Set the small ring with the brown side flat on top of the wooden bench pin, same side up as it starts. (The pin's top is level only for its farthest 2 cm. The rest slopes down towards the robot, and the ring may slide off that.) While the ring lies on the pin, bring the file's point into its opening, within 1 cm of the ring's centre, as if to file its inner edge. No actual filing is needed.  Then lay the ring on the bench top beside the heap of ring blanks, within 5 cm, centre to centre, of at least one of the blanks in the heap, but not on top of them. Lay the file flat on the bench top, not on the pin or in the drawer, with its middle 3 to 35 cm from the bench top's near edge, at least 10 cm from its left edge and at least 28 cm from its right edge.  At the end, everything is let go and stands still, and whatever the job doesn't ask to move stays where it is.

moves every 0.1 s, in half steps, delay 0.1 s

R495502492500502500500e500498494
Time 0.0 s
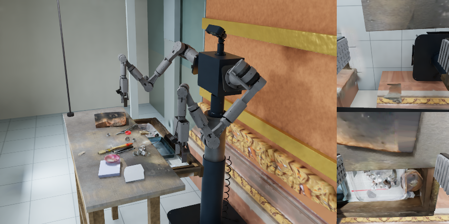C519 R421675783498600499467501594081e462645809 L513675589499600498469501595082e550654598

R477506464496506501500e496494475 L504500495
R458514429493512502500e494488451 L504500495
R448522396494516500500e494480430
R447528372494518500500e493472414
R450532356495516502500e498466406
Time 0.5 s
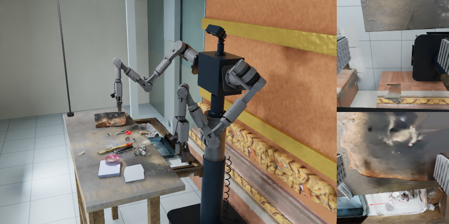C519 R410680763498600495479505598081e462641797 L513675589499600498469501595082e550654598

R460534347499514504500e503460399
R471532347501512504500e507454398
R482528355504508508500e511452406
R494524370505506510500e513454417
R501518392505502510500e515460431
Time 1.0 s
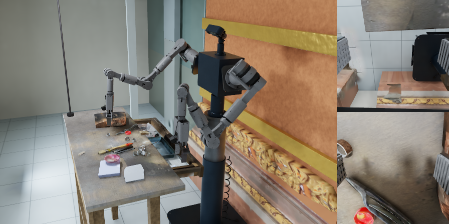C519 R403690726491600497491502600081e463632774 L513675589499600498469501595082e550654598

R502512420503500510500e513468447
R501504451502500507500e509480469
R501498481e503490486
R498496495
R497496497
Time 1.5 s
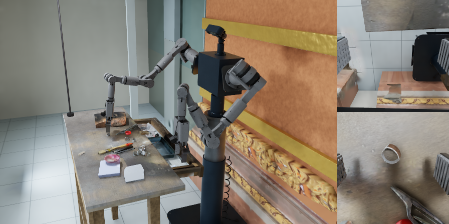C519 R404692715487599499492500600081e465626765 L513675589499600498469501595082e550654598

R496496499
R498496499
hold
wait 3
R500512500500500500460
R499522502500500500460
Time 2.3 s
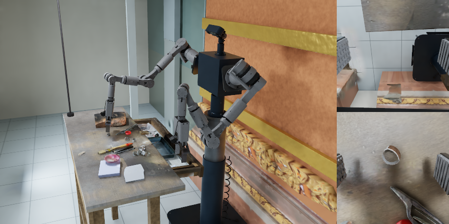C519 R403692715486599498491500600072e465627765 L513675589499600498469501595082e550654598

R499520502500500500466
R499520502500500500486
R502520501
R502518501e492500510
R500514500e490498511
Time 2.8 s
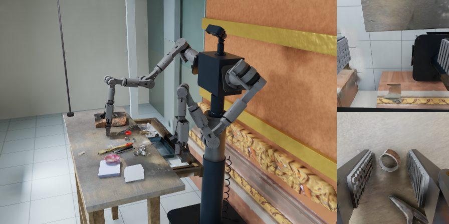C519 R404698714487599498491501600036e466628766 L513675589499600498469501595082e550654598

R499512504
R500506500500500500480
R500502500500500500480
R500500500500500500486
R500500500500500500494
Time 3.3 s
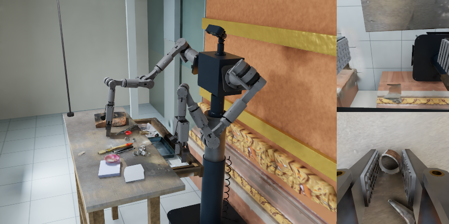C519 R403699715486599499491500600023e465628767 L513675589499600498469501595082e550654598

R500500500500500500494
R500500500500500500494
R500488500500500500504
R500476500
R500478500
R498476499
R500472500
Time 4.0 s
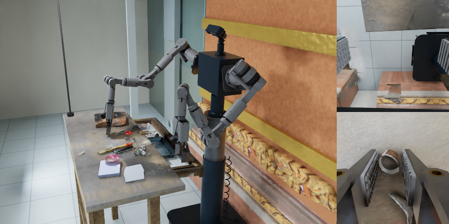C519 R404695715487599499491500600023e464627767 L513675589499600498469501595082e550654598

R498476499
R498490499e489492507
Re491494507
hold
hold
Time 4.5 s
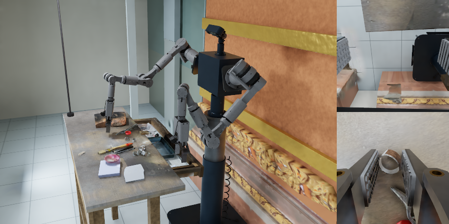C519 R403692715487599498491500600023e463626769 L513675589499600498469501595082e550654598

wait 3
R501496498500496500500e499500504
R500488494499490504500e495506513
R504478489495480509500e492516529
R517474487494468511500e491524543
R538478488498456510500e490526552
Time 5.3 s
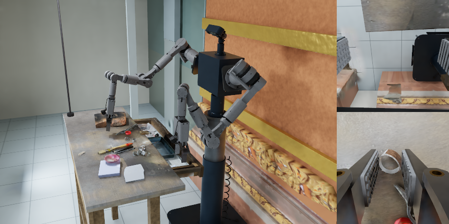C519 R405688712482598493476503597023e461628774 L513675589499600498469501595082e550654598

R565484490499446508500e489526560
R595496496502440507500e489528566
R619510512505436504500e492528569
R637522527507434498500e494524568
R640528542510438495500e495520562
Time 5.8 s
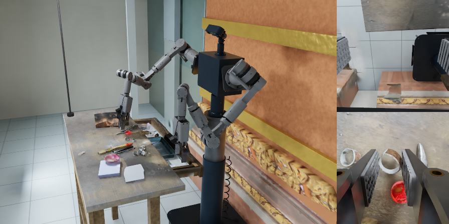C519 R433687712486598484427500569023e459635789 L513675589499600498469501595082e550654598

R630528552511446493500e498516552
R602524548508458495500e498512542
R560516533506476496500e499506525
R522506515503490499500e498502510
R503502503
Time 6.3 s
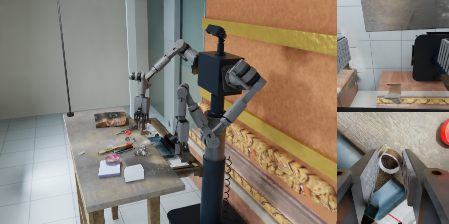C519 R455692721495599488409500542023e459638798 L513675589499600498469501595082e550654598

hold
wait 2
R502506501
R502514501
R502512501
R502510501
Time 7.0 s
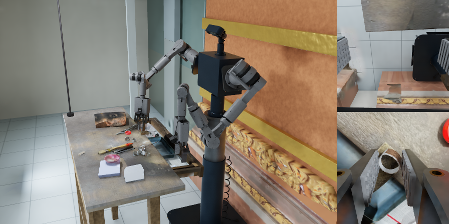C519 R455693722495599488409500542023e459638799 L513675589499600498469501595082e550654598

R500512500
R500508500500500500514
R502502501500500500512
R502500501500500500510
hold
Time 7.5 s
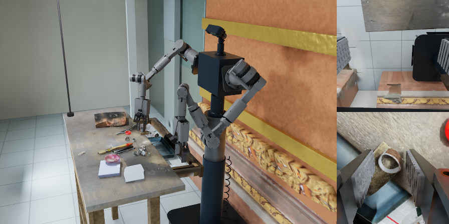C519 R455695722494599488409500542033e459639799 L513675589499600498469501595082e550654598

hold
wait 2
R500488500
R500476500
R498482499
R498482499500500500505
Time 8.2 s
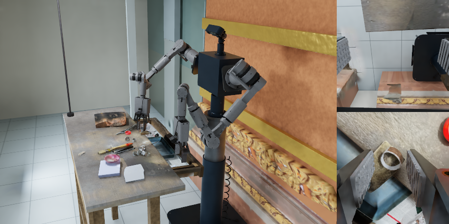C519 R456692722495599488409500542033e458638799 L513675589499600498469501595082e550654598

R500476500500502500505
R499482497
R499494497
hold
hold
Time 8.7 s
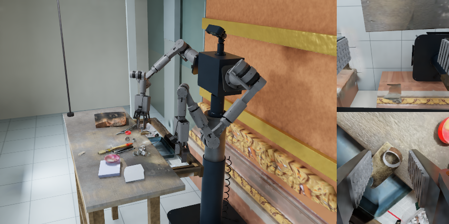C519 R455689721494599488410500543036e459636793 L513675589499600498469501595082e550654598

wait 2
R504500489501502498500e502500490
R516504461502510494500e511498459
R534506425503520491500e522494421
R553506400504526489500e535488393
R571506394507528492500e546480380
R581506402511526493500e554474381
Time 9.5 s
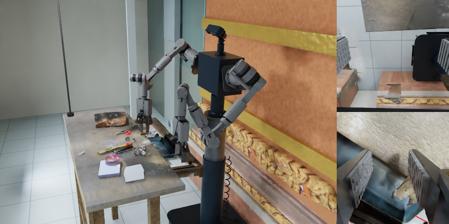C519 R465691703499600493420504560036e464634778 L513675589499600498469501595082e550654598

R582502415512522496500e556470393
R569502438509516499500e550472416
R545500463506508500500e533482450
R520500486e514492480
R505498498
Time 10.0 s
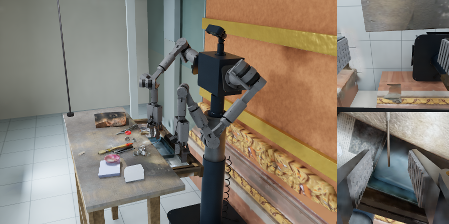C519 R480692689501600500429500570036e474629759 L513675589499600498469501595082e550654598

R500500500
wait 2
R500512500500500500494
R502524501500500500494
R503528503500500500487
R503528503500500500487e490498509
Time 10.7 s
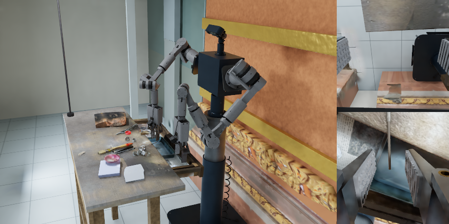C519 R479695690500600500429500571027e475629759 L513675589499600498469501595082e550654598

R502528501500500500490e486494508
R497520501
R499514502
R500514500
R500508500500500500494
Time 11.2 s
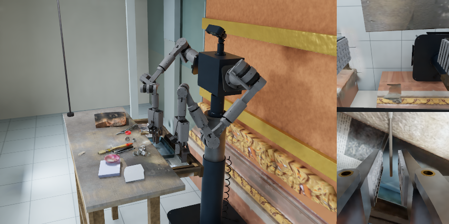C519 R480701690500600500429500570015e473629761 L513675589499600498469501595082e550654598

R500502500500500500494e491490501
R500500500500500500491e491490501
R496500501500500500494
R500500500500500500495
hold
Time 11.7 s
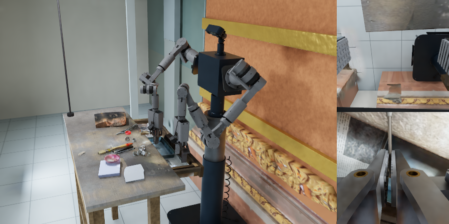C519 R480701690501600500429500570003e473629761 L513675589499600498469501595082e550654598

hold
hold
R507498509500500500504
R515496516
R517496517
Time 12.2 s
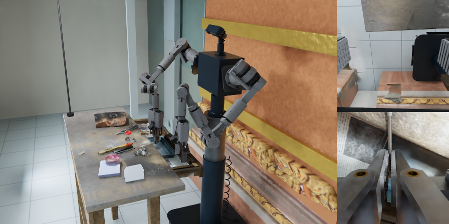C519 R481700691500600500429500570003e472629761 L513675589499600498469501595082e550654598

R511486510
R504476506e480478501
R503474503e478472501
R499472504
R501474503
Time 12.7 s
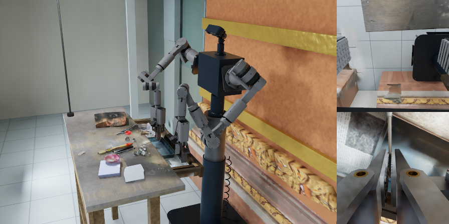C519 R484694693500600500429500570003e469627762 L513675589499600498469501595082e550654598

R501474503
R502472501
R500476500
R498488499e487480500
Re489484500
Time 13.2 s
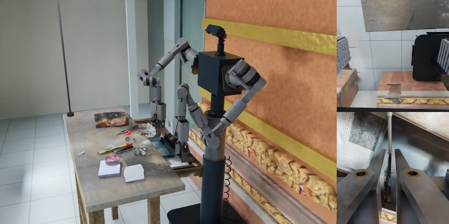C519 R484689694501600500429500570003e468624762 L513675589499600498469501595082e550654598

hold
hold
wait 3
R493502512504498499500e497496501
R473502545518494496500e490488503
R451496588532488493500e482478504
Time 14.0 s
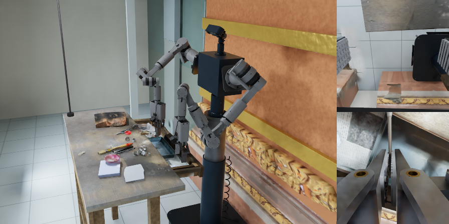C519 R480689701503599510426495567003e465620763 L513675589499600498469501595082e550654598

R440480617543486486500e474470508
R441462634547484477500e471462509
R451442633545484470500e468460512
R464430623541488464500e471458511
R477424598531492462500e475462510
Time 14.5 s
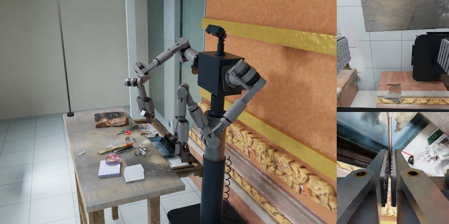C519 R469678732520586547415491552003e459613765 L513675589499600498469501595082e550654598

R487434572521496467500e479470510
R494458540511498481500e489482507
R497484514505500493500e495494502
hold
hold
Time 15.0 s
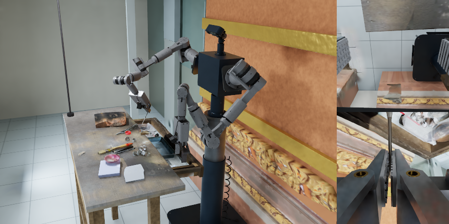C519 R467668743533576556414500550003e456608766 L513675589499600498469501595082e550654598

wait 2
R500506500
R501510498
R501512498
R501512498
R500510500
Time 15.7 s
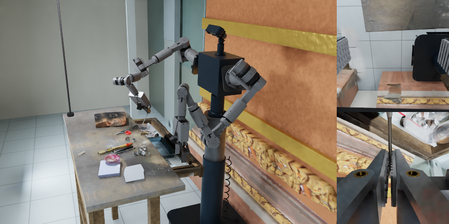C519 R467671742533576556414500550003e457609766 L513675589499600498469501595082e550654598

R500508500
R500508500
R500508500
R500506500
R500506500
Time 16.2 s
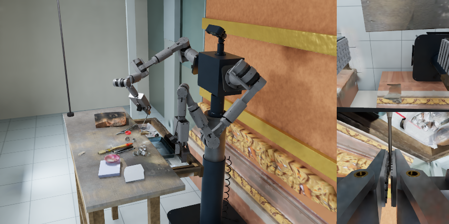C519 R467672742533576556414500550003e457609765 L513675589499600498469501595082e550654598

R500506500
R502506501
R502504501
R500504500
R500506500
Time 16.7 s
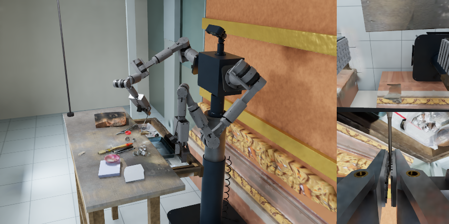C519 R467674742533576556414500550003e457610765 L513675589499600498469501595082e550654598

R500506500
R500504500
R500504500
R500506500
R500506500
